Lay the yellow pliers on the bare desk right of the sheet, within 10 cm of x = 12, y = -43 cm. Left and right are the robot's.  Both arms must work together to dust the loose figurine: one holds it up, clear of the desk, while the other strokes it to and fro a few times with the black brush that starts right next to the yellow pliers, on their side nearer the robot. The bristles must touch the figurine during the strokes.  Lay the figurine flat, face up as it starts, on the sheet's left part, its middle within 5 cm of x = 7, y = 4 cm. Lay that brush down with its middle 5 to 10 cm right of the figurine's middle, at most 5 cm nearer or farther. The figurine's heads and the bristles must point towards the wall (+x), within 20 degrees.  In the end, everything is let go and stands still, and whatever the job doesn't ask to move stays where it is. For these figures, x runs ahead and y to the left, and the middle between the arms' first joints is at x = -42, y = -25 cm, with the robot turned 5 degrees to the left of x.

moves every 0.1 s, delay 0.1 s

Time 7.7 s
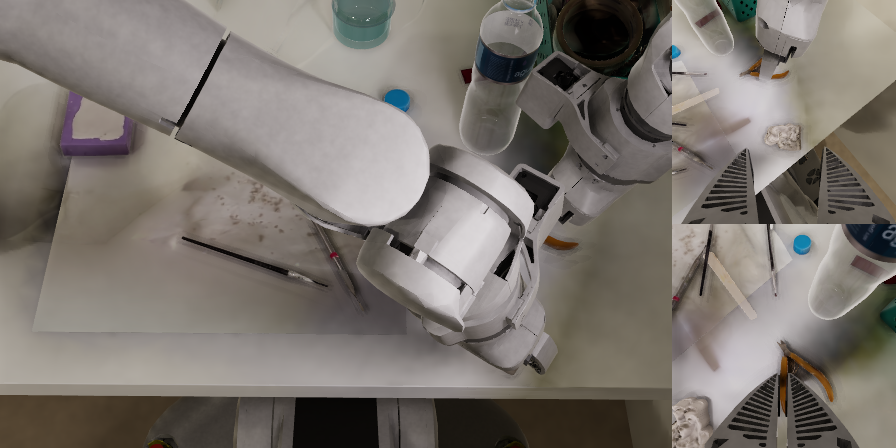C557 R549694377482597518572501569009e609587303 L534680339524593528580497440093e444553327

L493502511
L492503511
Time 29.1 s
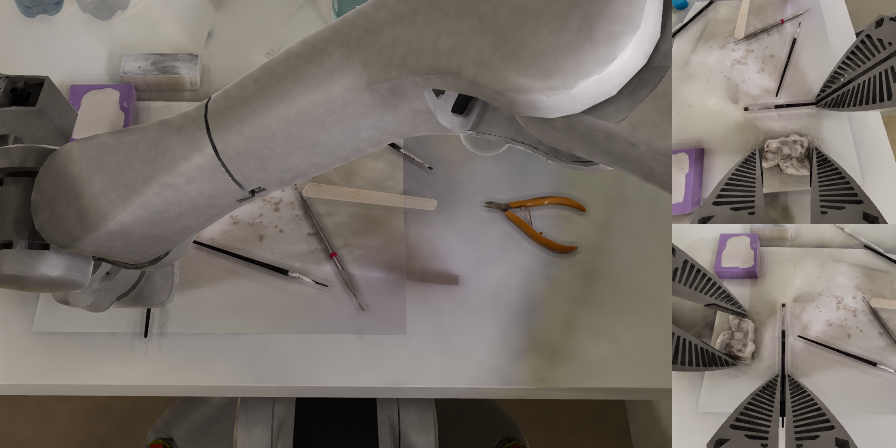C557 R451694359500593537600500499003e531581324 L434694373536593497492500400067e398556313

R500502500e502506500 L502500502
Re502506500 L502499502
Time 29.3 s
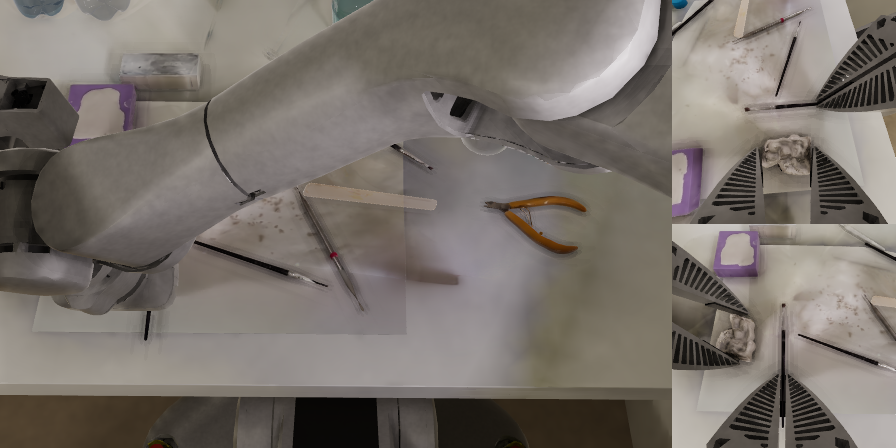C557 R451694358500593537600500499003e531582324 L435694373536593496491500400067e398556314

L502499502
L502499502
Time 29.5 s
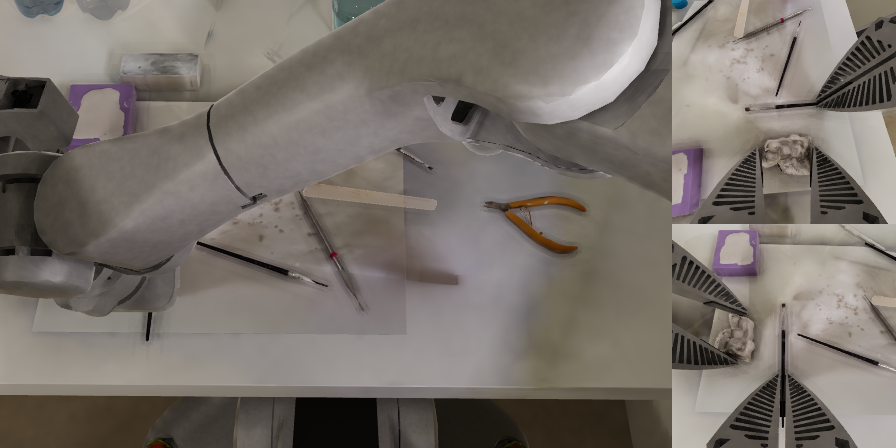C557 R452695358500593537600500499003e531583324 L435694373536593497491500400067e398556314

L502499502
L502499502
L501499501
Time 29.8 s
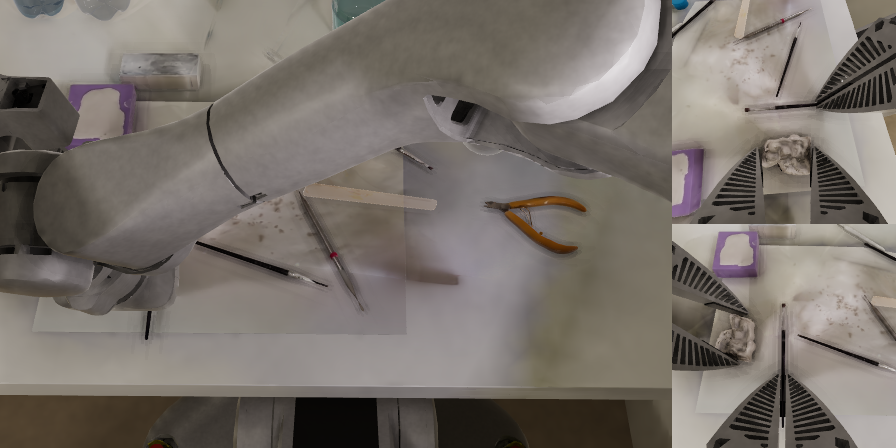C557 R451694359500593537600500499003e531583324 L435694374537593497491500400067e399556314

hold
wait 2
R500500501500500500515 L500500500500500500525
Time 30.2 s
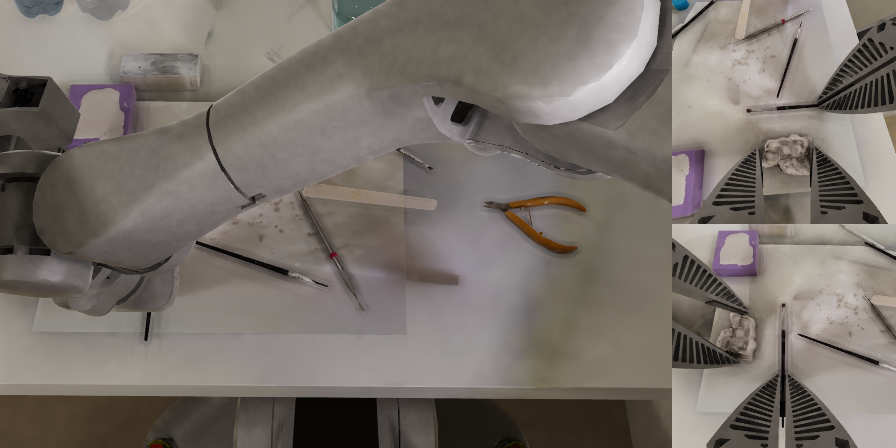C557 R451694358500593537600500499003e531583324 L435694374537593497492500400067e399556314

R500500501500500500515 L500500500500500500525
R500499500500499500509 L500500500500500500517
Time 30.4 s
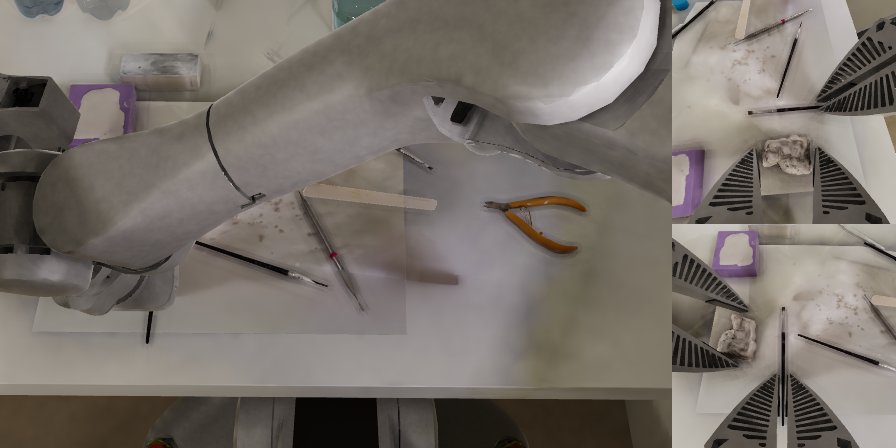C557 R451694359500593537600500499009e531583324 L435694374537593497491500400075e399556314

hold
R500494499 L500494500
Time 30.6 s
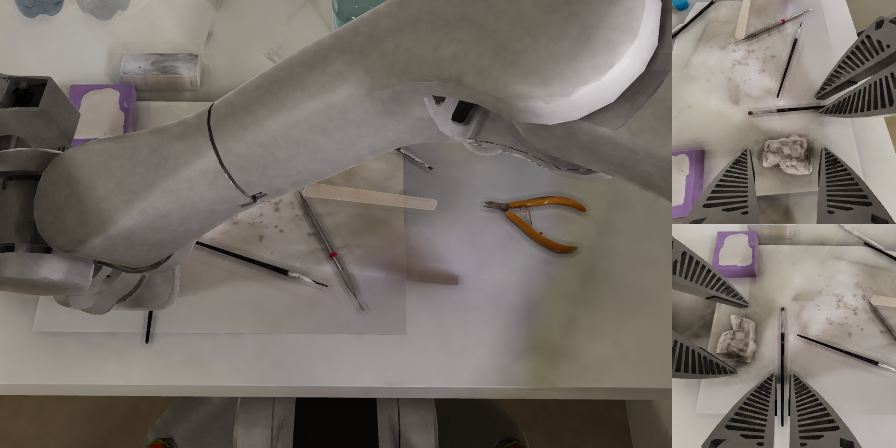C557 R452694359500593537600500498017e531583324 L435694374537593497491500400090e399556314

R500489500 L500488500
R502478497500497500500 L498479498
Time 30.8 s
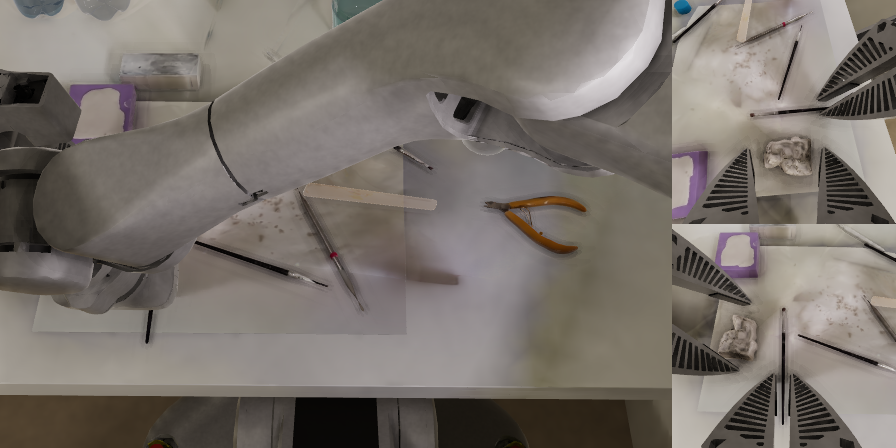C557 R451693358500593537600501499017e531582324 L436692374537593497491501400091e398555313

R503470493500495500500 L495472496
R504465491500492500500 L489466495
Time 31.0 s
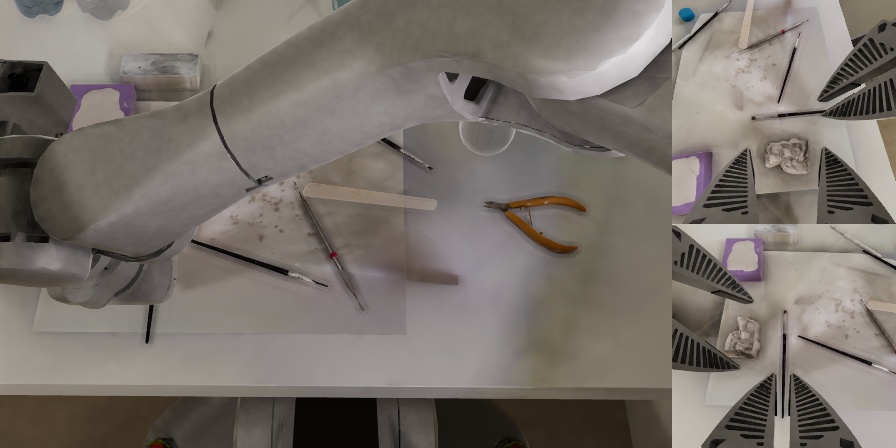C557 R451688357498593537600501502017e533578325 L436687374537593497491500400091e397552311

R505463490500490499500 L484464492
R505474493500493499500 L485471494
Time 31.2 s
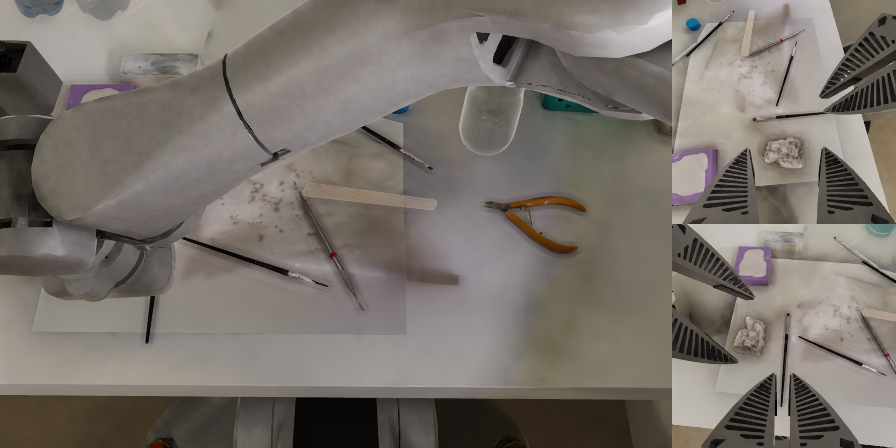C557 R452681355496593536600501508017e535572326 L434681372537593497491500400091e395548308

R504485497501497500500 L489479496
R503494498 L493491497
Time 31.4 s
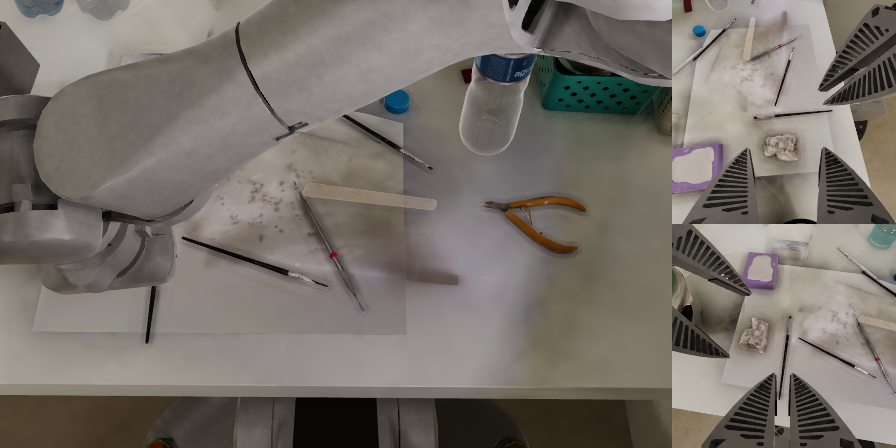C557 R452677354495593536599501512017e537568326 L432676372537593497491500400091e393546305

R501497500 L496498498
L496501497e496504498
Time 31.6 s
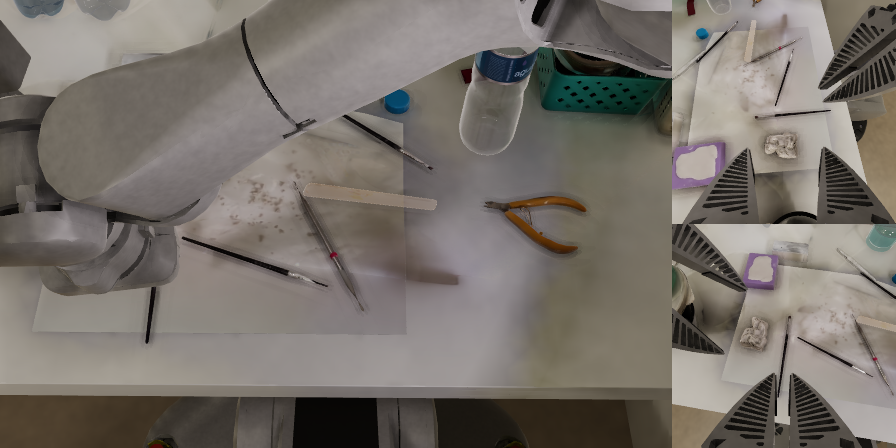C557 R453676353495593537599501513017e538567326 L431673372537593498491501400091e392545304

L496501497e496504498
L497503496
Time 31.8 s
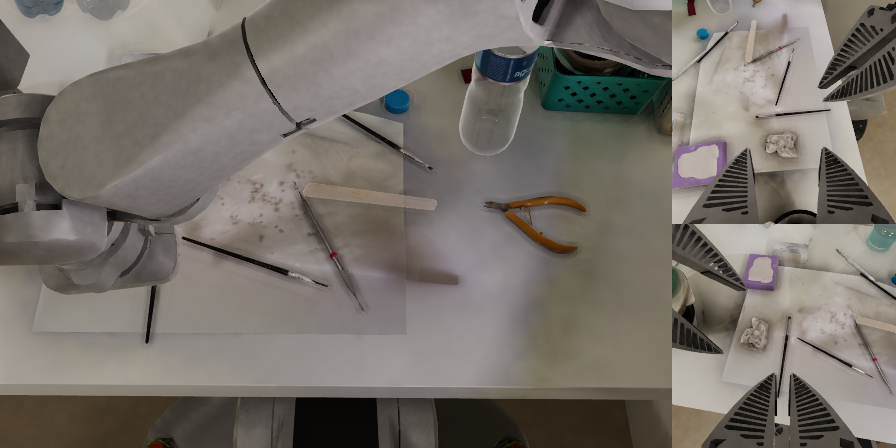C557 R453676353495593537599501513017e538567326 L430673372537593498491501400091e392545303

L498502497
L499501498
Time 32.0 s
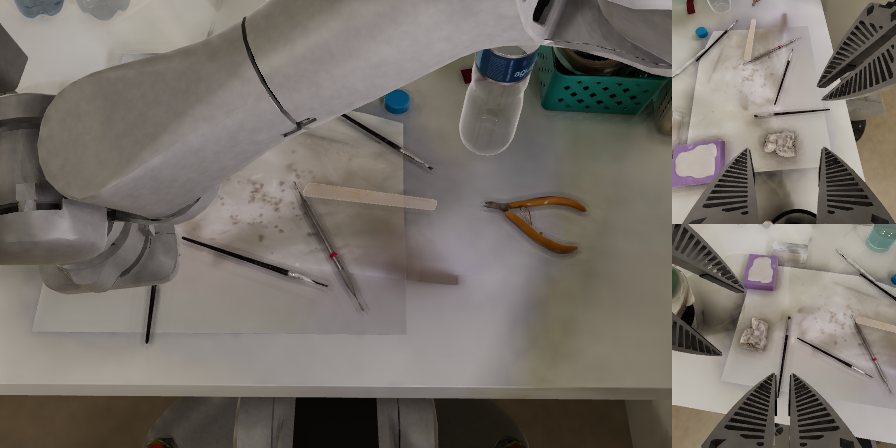C557 R453676353495593537599501513017e538567326 L430673371537593497492501400091e392545303

hold
hold
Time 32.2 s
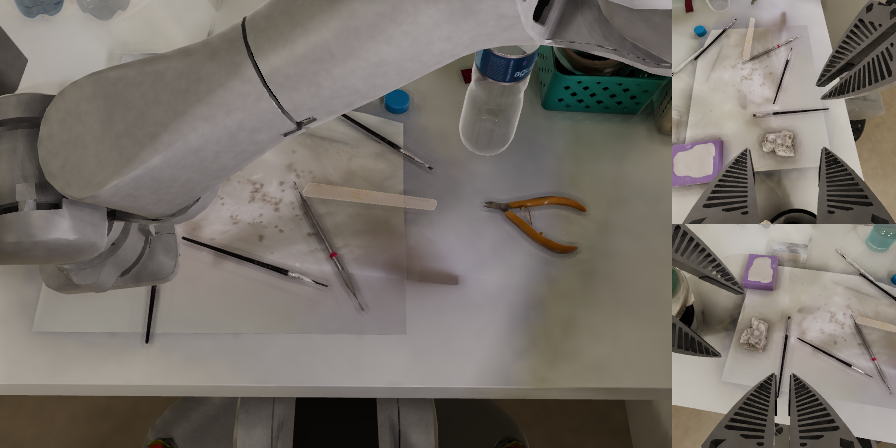C557 R453676353495593537599501513017e538567326 L430674371537593497492500400091e392545303

hold
hold
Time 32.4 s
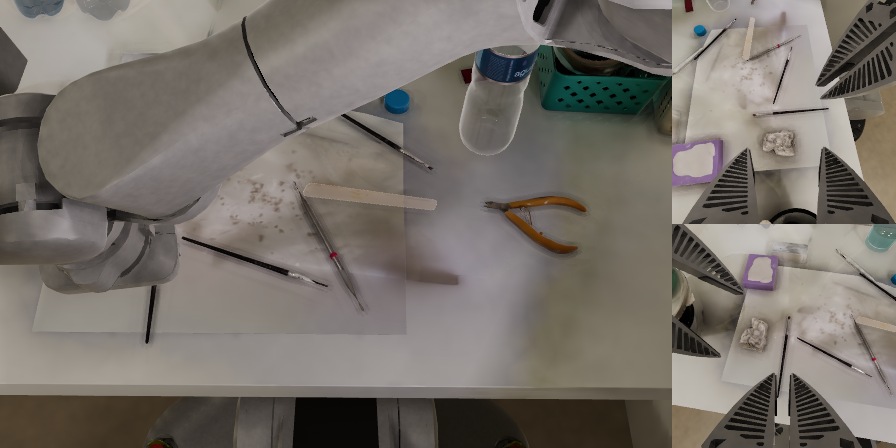C557 R453676353495593537599501513017e538567326 L430674371537593497492500400091e391545303

hold
hold
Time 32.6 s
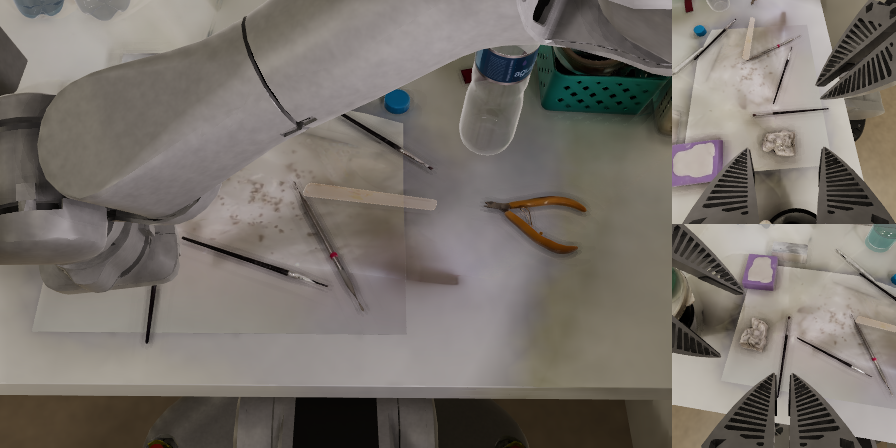C557 R453676353495593537599501513017e538567326 L430674371537593497492500400091e391545303

hold
hold
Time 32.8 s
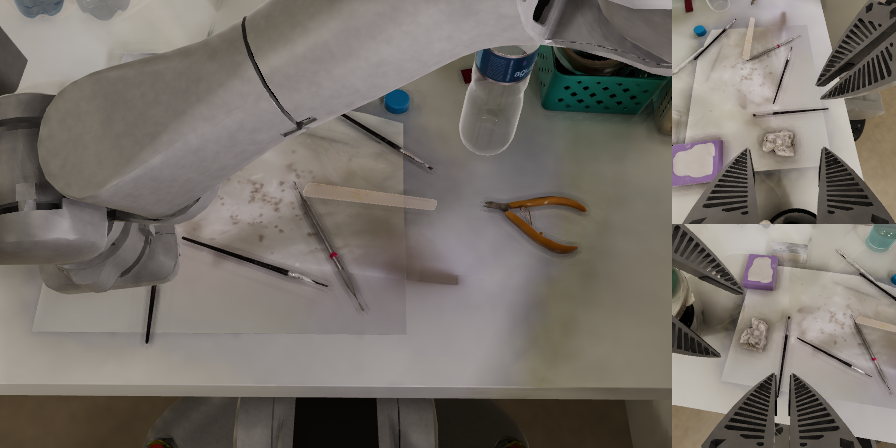C557 R453676353495593537599501513017e538567326 L430674371537593497492500400091e391545303

hold
hold
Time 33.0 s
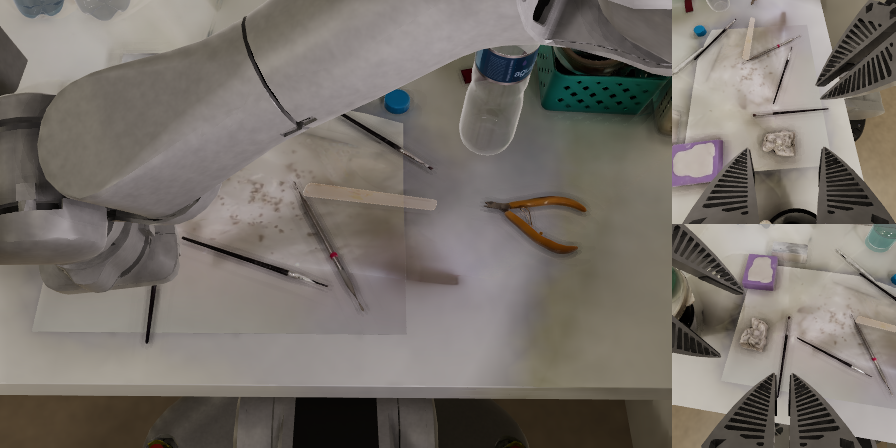C557 R453676353495593537599501513017e538567326 L430674371537593497492500400091e391545303

hold
hold
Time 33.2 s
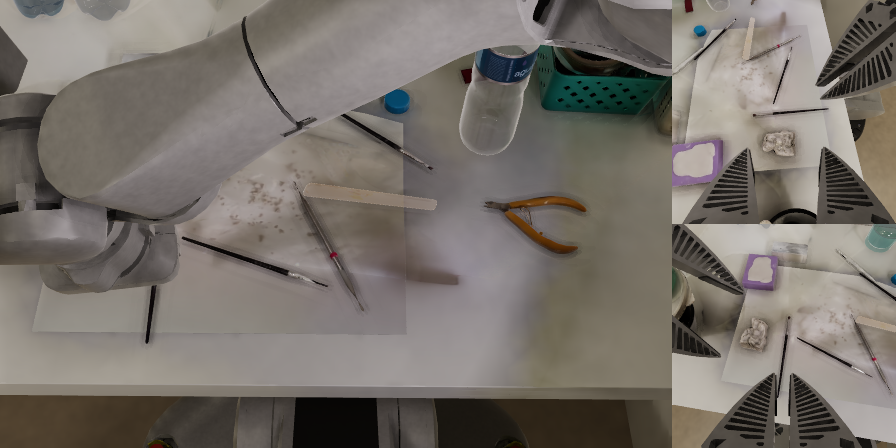C557 R453676353495593537599501513017e538567326 L430674371537593497492500400091e391545303

hold
hold
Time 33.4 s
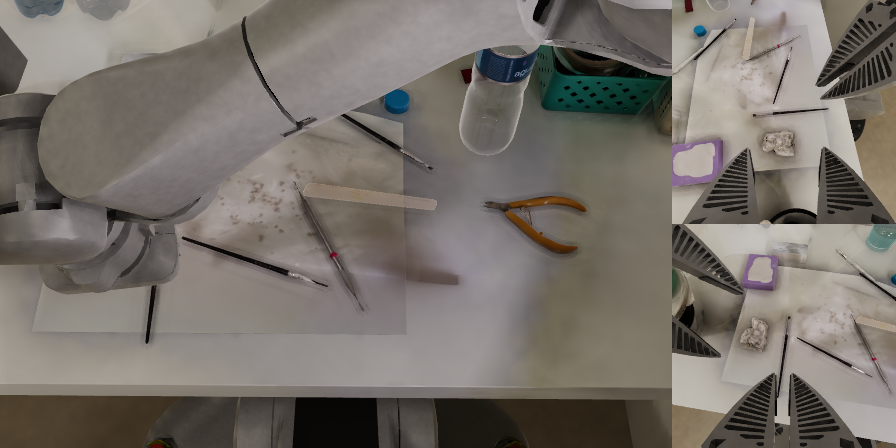C557 R453676353495593537599501513017e538567326 L430674371537593497491500400091e391545303

done
